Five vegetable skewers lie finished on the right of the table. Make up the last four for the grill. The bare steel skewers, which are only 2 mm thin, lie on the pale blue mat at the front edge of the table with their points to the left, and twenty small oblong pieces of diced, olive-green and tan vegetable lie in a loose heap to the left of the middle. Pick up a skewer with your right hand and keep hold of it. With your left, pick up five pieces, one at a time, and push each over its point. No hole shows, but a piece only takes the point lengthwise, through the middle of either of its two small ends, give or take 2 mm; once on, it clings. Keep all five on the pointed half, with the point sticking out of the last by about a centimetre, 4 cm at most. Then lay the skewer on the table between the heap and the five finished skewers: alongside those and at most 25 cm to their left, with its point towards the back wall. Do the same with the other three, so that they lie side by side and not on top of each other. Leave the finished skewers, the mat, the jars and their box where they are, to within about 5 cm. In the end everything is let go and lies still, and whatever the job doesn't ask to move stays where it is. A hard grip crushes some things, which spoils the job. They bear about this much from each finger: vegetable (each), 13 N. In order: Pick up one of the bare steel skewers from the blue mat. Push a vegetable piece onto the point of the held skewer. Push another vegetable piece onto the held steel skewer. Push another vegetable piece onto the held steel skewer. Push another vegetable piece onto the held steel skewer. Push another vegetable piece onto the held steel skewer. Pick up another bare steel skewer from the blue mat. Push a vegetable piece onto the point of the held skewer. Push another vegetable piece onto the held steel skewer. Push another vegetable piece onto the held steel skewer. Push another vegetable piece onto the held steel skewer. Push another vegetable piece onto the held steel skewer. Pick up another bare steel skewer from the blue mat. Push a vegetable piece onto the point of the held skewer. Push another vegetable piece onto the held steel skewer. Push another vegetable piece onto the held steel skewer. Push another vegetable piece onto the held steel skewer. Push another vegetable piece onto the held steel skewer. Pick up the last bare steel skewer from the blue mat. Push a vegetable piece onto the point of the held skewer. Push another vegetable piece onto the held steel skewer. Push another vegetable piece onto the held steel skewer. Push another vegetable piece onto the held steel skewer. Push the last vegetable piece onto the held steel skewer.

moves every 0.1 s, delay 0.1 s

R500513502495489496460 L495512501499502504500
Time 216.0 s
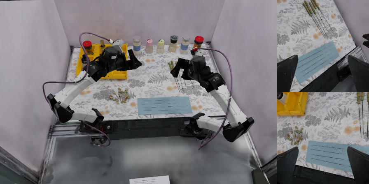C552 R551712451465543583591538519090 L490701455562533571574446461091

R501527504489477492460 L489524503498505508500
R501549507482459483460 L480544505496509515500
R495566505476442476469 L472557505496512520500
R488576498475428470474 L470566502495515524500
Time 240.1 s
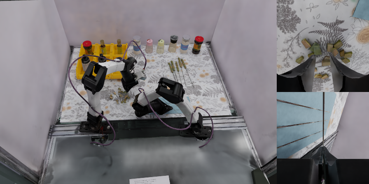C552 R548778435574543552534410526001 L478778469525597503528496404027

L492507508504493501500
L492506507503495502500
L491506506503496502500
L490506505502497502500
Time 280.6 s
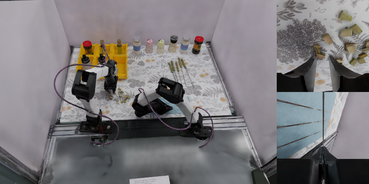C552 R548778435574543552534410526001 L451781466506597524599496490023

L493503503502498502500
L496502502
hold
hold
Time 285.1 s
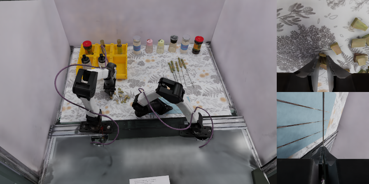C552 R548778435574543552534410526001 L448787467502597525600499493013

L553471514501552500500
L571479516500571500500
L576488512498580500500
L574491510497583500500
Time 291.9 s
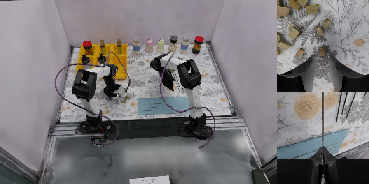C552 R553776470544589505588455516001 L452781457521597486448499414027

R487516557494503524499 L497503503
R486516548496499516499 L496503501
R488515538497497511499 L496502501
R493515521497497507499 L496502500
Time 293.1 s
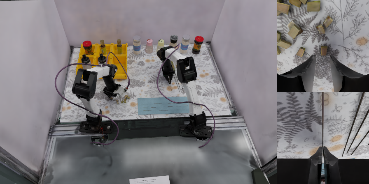C552 R551786493520598494598481511011 L451782458521597486448500415027

R498509506500499504500
R498508505500500504500
R499506503500500503500
R499502502
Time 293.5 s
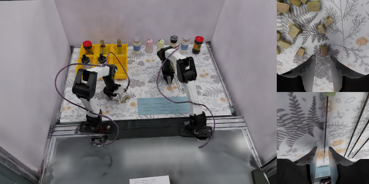C552 R551788494518598494598483511021 L451782458521597486448500414027

R499488500501499501500
R499475498500497501500
R499473481501480503500
R499471464502463505500
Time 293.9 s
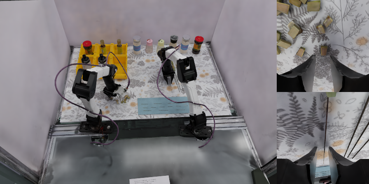C552 R551787494517598494598484513021 L451782458521597486448500414027

R500474442502444507500
R494472440505432512500
R489477444506425515500
R491484446505422516500
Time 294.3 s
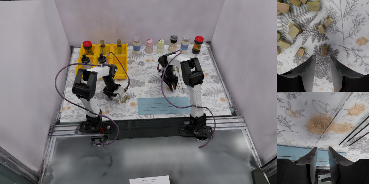C552 R555784475516599493587490549021 L451782458521597486448500414027

R493490449502425514500
R495493450500428512500
R493499466500444510500
R493505477500458508500
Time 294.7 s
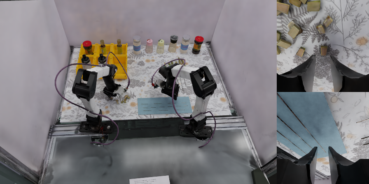C552 R556781455505600499535500594021 L451782458521597486448500414027

R492505491501475506500
R493503498502486504500
R492497502503492504500
R493495502503495504500
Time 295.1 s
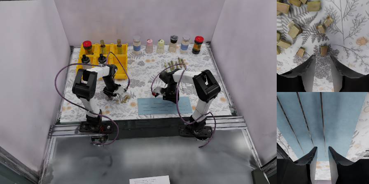C552 R555783449502600497503503600021 L451782458521597486448500414027

R494495500502497503500
R495495499501498503500
R496495498
R497497498
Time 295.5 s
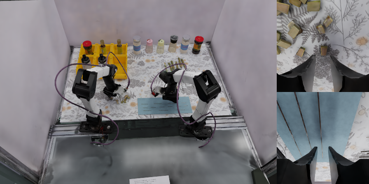C552 R554783450499600499499501600021 L451782458521597486448500414027

R499498498
hold
hold
hold
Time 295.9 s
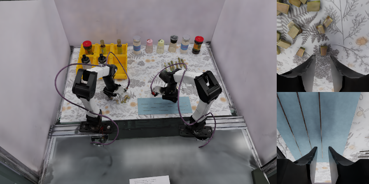C552 R553782450497600500499500600021 L451782458521597486448499414027

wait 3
R501505498500499499500
R501509498500498499500
R500510498
R498510502
R497510504
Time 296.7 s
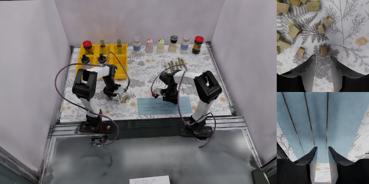C552 R555784448499600498498502600021 L451782458521597486448499414027

R497510505
R497511505
R497512505
R497512505
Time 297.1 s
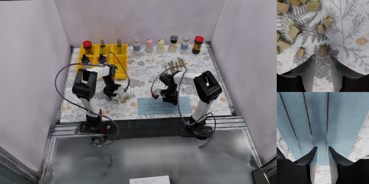C552 R554785448498600499497501600021 L451782458521597486448499414027

R498510504
R498507504
R498505504
R498505503
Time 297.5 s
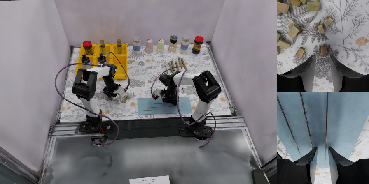C552 R554787448498600499497501600021 L451782458521597486448499414027

R499505503
R499504503
R500503502
R500502502
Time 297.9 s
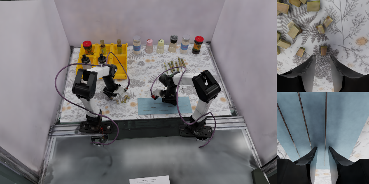C552 R554787448498600499497501600021 L451782458521597486448499414027

R500502502
R500502502500500500478
R500502502500500500478
R500502500499500500487
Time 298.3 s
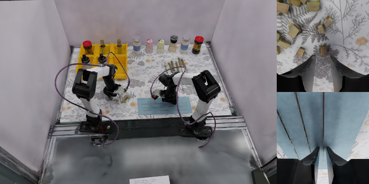C552 R554787449498600500497500600013 L451782458521597486448499414027

R500502496
R500502496
R500502496
R500489496499502500499 L504499502500487500500
R500476495500503500499 L507498504500475499500
R498474490514515499499 L512497508500456499500
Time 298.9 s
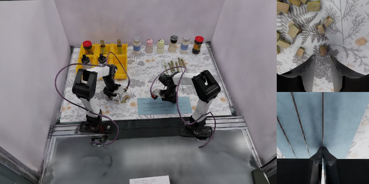C552 R553787450498600502496498600001 L451782458521597486449499414027

R495473486528527498499 L518496512502443498500
R493476483542538494499 L521495514502432498500
R496482485549547491499 L523493516504426497500
R498486492552553486499 L521492517504422498500
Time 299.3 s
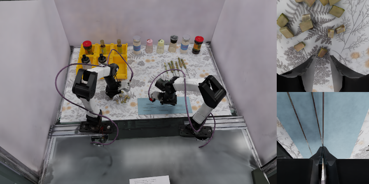C552 R551783443503599516505484599001 L453782459524597493490496401027

R501487495555556483499 L520492518505420498500
R503485495556556478499 L519492518506419498500
R502479494557555473499 L519491519507419498500
R504476494552548473499 L518490520508419498500
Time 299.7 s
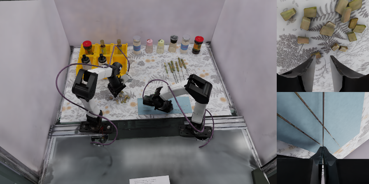C552 R548784437536581546534443575001 L457781460517598511564497424027

R506475493546541473499 L518489521509418498500
R509473496537529479499 L518488522510422498500
R510471499527518485499 L518488524511425499500
R512469502517508492499 L514495520509441499500
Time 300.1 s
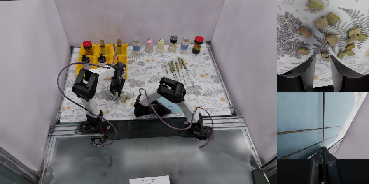C552 R547786434569553548538416538001 L460780461503598520599500485027

R506471505512503496499 L510503516508455500500
R502477507509500497499 L507503514507472500500
R501479508507499498499 L507499513507483500500
R501482507505498498499 L506496512507491499500
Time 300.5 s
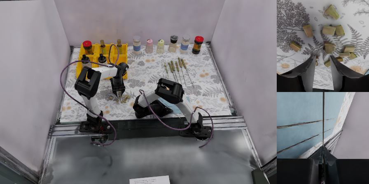C552 R549783433574547548537412529001 L462782462493598521597502524027

R502486505503498498499 L506495512507495499500
R502490502 L506495512507498500500
R500493501 L506495511506498500500
R500497500 L506495511506499500500
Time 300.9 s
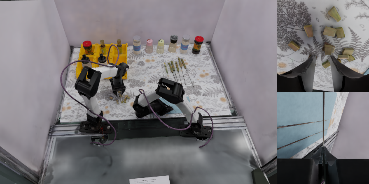C552 R549779435574542552534409525001 L462782463491597522595502531027

L505495510505500499500
R499502499 L504496509504500499500
R499502499 L503496507503500499500
R499502499 L502497504
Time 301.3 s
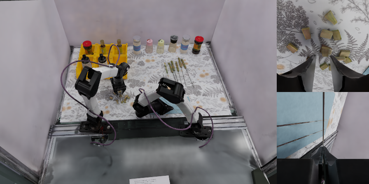C552 R549778435574542552534409525001 L463782464491596525595501532027

R500502499 L501498501
R500502499
R500502499
R500502499
R500502499
R500502499
R500502499
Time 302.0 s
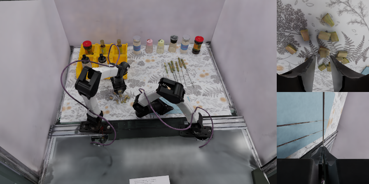C552 R549778435574542552534409525001 L463781466491596526595500532027

R500502499
hold
hold
hold
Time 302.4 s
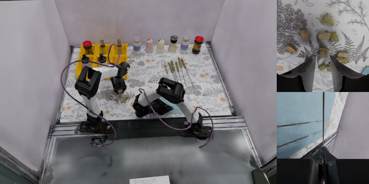C552 R549778435574543553535410525001 L463781466491596526595500532027

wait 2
L501502501500501499500
L503505502501501499500
L504507503
L504507503
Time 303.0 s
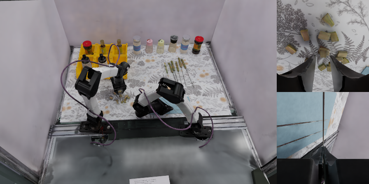C552 R549778435574543552535410525001 L463781466491596526595500532027

L503510502
L502513501501500499500
L499515498499500500500
L497517494
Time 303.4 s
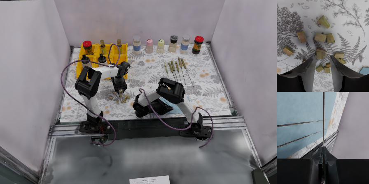C552 R549778435574543552535410525001 L465781467492595529595498532027

L495517491496500502500
L495516491496500502500
L496514493497500502500
L496514493497500502500
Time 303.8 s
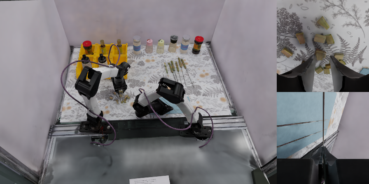C552 R549778435574543552535410525001 L465782467493595529595497531027

L496514493497500502500
L496514493497500502500
L496512494497500502500
L498508496
L500503499
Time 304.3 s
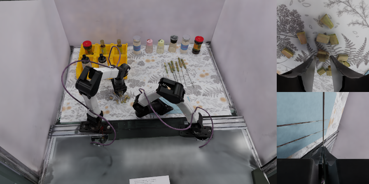C552 R549778435574543552535410525001 L464785465491596527595500531027

hold
hold
hold
hold
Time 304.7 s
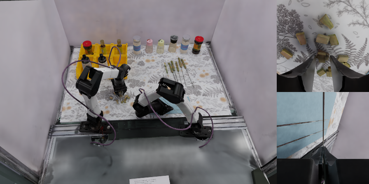C552 R549778435574543552535410525001 L464785465492596527595500531027

L499500500500500500495
L499500500500500500495
L499500500500500500494
L499499500500500500494
L499499500500500500494
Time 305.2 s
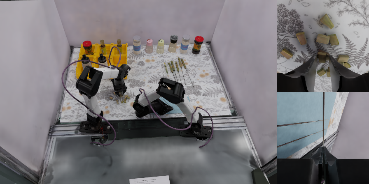C552 R549778435574543552535410525001 L464785465491596527595500531022

L499499500500500500494
L500499500500500500494
L500499500500500500494
hold
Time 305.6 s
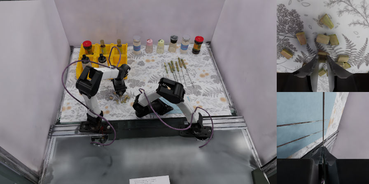C552 R549778435574543552535410525001 L464785465491596527595500531014

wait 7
L503486502500504500500
L507472503500508500500
L528471512499530500500
L549474523500550499500
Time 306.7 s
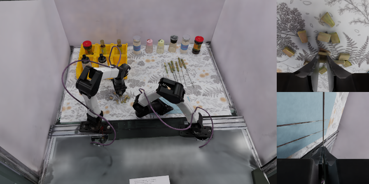C552 R549778435574543552535410525001 L464783465491596526596501528013

L565485526499568499500
L569497524497578501500
L568500523497582502500
L570496524498584500500
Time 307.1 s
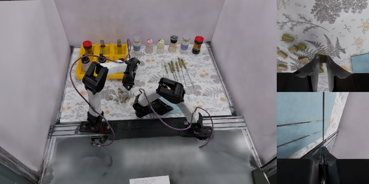C552 R549778435574543552535410525001 L481778474506596526596501472013

L568494522499583499500
L565495518498582500500
L551498511498569500500
L539499506497557500500
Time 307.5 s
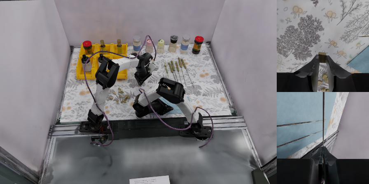C552 R549778435574543552535410525001 L502777483521597516552503414013

L520500498496538500500
L511498496496524499500
L506498494497514498500
L506498495497508498500
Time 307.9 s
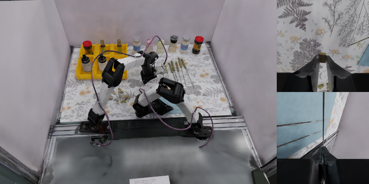C552 R549778435574543552535410525001 L508778485522597506518502402013

L508498497498505497500
L508498498498504497500
L507499499498503497500
L505500499498502498500
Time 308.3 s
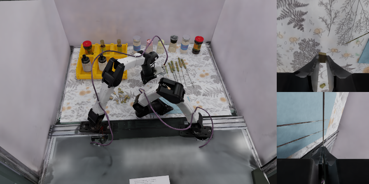C552 R549778435574543552535410525001 L508777484523597504514501401013

L503501499
L501501499
hold
hold
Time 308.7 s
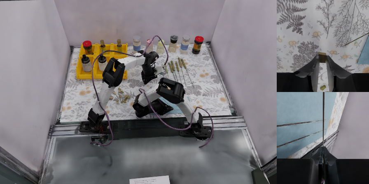C552 R549778435574543552535410525001 L509777484525597502512499401013

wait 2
L500499499501513500500
L500499498501527500500
L499498496501548501500
L498498494500563501500
